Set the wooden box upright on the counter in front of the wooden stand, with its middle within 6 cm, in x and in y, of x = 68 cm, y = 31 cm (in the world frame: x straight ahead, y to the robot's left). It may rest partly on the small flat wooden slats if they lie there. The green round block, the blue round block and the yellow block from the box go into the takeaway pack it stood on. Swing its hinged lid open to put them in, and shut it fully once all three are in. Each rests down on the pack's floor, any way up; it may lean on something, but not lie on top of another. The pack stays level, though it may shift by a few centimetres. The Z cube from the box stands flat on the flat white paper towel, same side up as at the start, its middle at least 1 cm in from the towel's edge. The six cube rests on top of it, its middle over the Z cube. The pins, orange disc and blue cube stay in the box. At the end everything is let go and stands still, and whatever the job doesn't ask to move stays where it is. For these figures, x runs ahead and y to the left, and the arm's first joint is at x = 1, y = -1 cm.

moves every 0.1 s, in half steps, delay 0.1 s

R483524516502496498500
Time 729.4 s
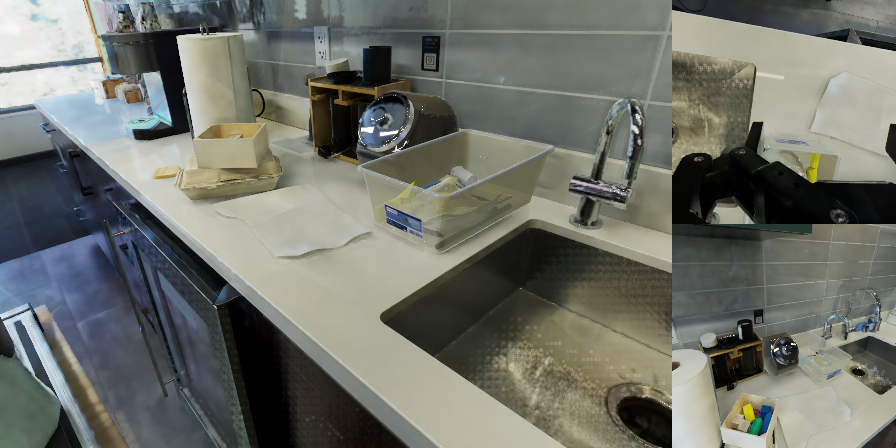C528 R504490371485599501426488567088e410424311

R467546531506492499500
R442574562509488497493
R418590585509484495492
R401592602509480493489
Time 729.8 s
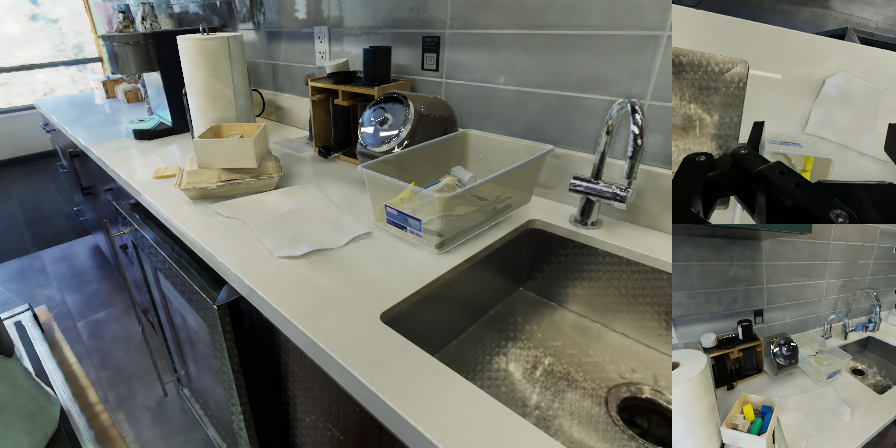C528 R500497376485599502424488564083e409424311

R394590609507482493495
R391580615507482493492
R395574615505484493500
R399568618505484493492
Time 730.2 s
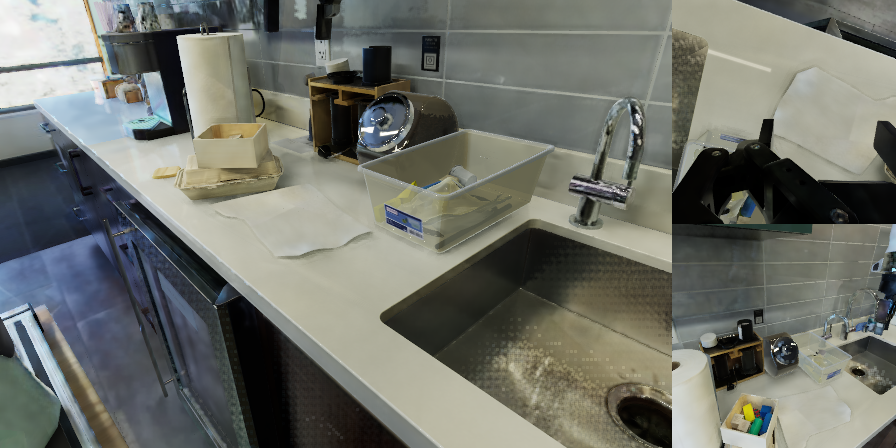C528 R486511393488599502416489553073e407424311

R403566621503484494495
R408564627503484494491
R411564632501484496495
R412564636501484496491
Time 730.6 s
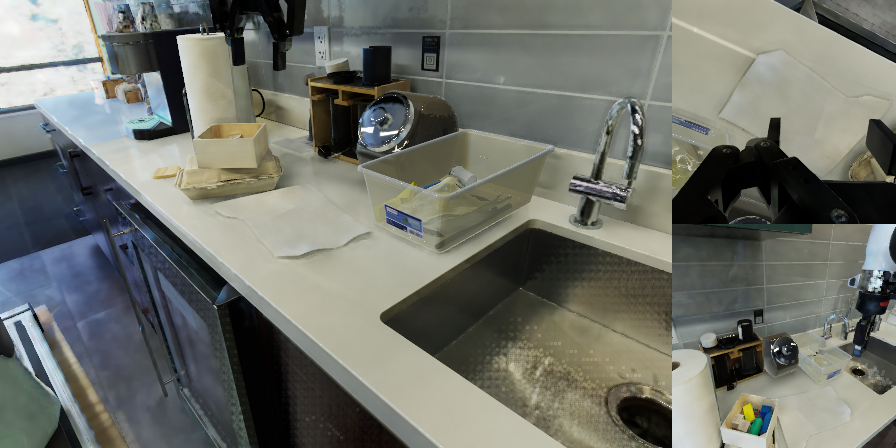C528 R473519409492600502411492545065e408424314

R412562638501484496495
R415556645501484496491
R419554647501484496500
R422552650501484496491
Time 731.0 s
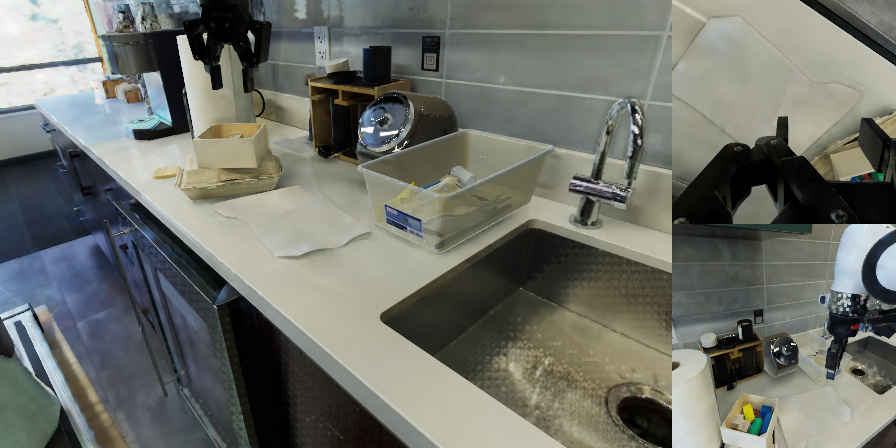C528 R456530431495600502406494534053e412424326

R426552651499482496495
R428554653499482494491
R427554657499482494495
R427556659501482494491
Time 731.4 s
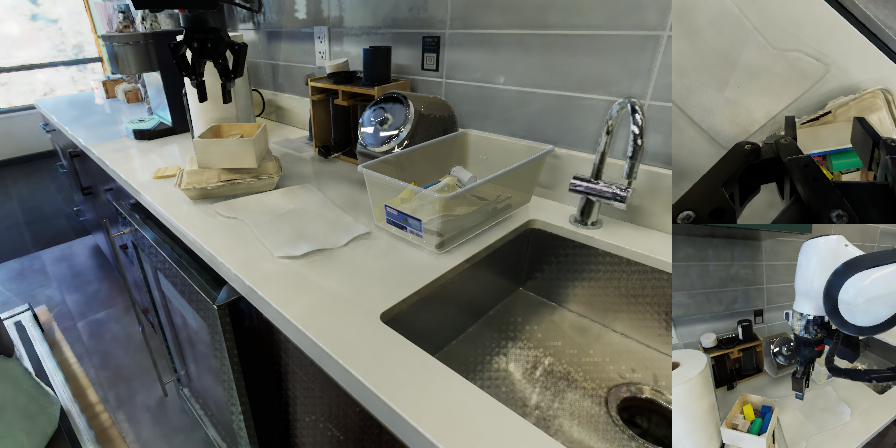C528 R443538451496600502403496524043e417427341

R427558659501480494495
R437556648501482494493
R445552635501484494500
R461544611503490496495
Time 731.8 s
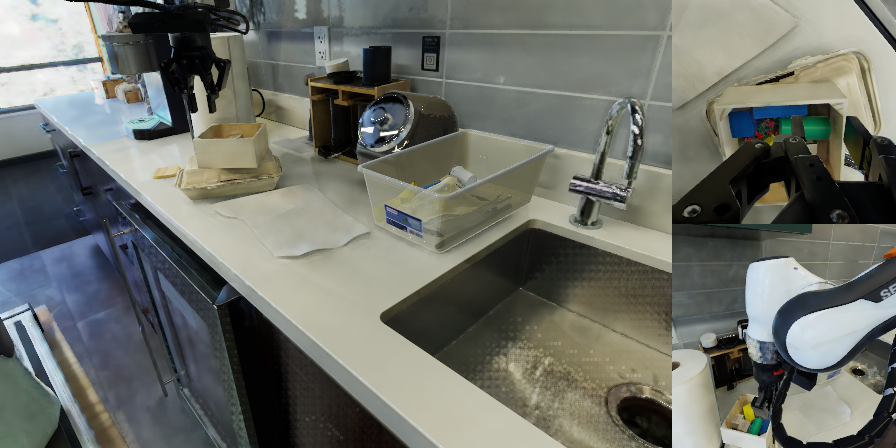C528 R430546470498600502401498512034e421435357

R472534589503492496500
R489518559
R498506538
R502498525
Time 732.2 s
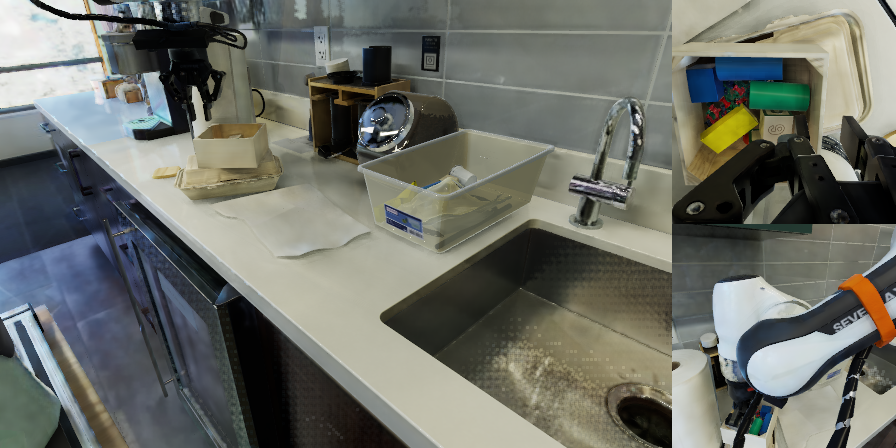C528 R425552481499600503400498507030e422441367

R504494517
R502494512
R501498508
hold
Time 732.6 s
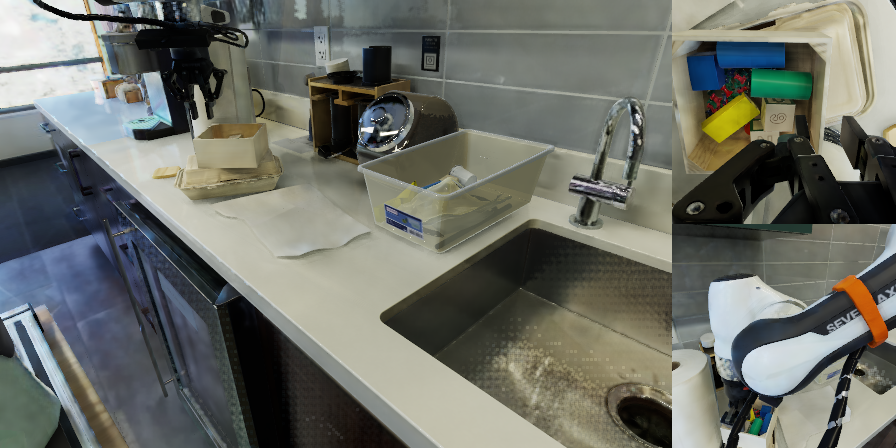C528 R426551483500600504400499507030e423442369

hold
hold
hold
R501498496
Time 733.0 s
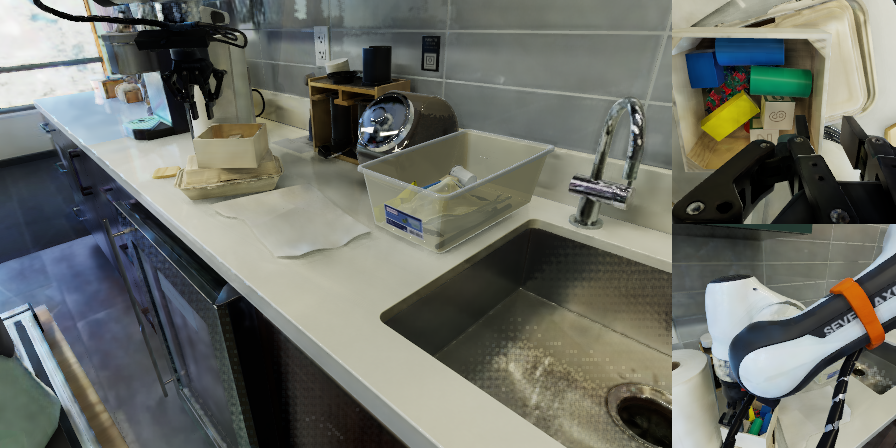C528 R426552484500600504400500508030e423443369

hold
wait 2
R495512493498500500500
R492526489
R490540486496498499500
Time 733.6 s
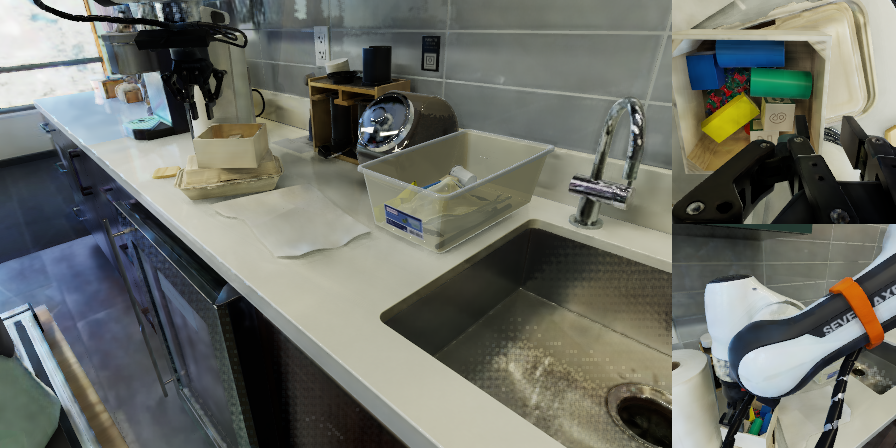C528 R426552484500600503400500508030e423443369

R490550486
R494554489
R497552493
R500546500
